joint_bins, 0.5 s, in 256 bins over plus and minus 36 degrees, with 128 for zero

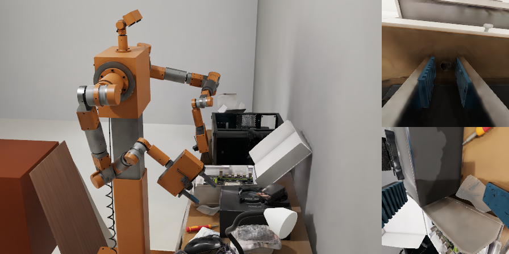R joints 94 -106 -47 -135 20 90 49, 381 -399 103, 77 -1 -64, -64 1 -77, 88. L joints 12 86 11 -99 116 -83 -104, 358 90 14, 21 2 -98, -9 100 0, 23. Camera 473 -1775 862, -10 93 -34, 99 10 0

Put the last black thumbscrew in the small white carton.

128 128 128 128 128 128 128 255 128 128 128 128 128 129 129 0
